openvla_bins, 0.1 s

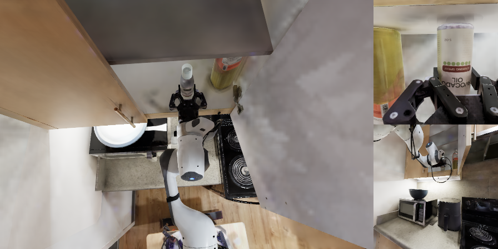R 1 -145 689, -4 -90 43, -100 4 -1, 53. Camera 1351, 0 -29 -96

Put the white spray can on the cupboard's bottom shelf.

128 128 128 128 128 128 41
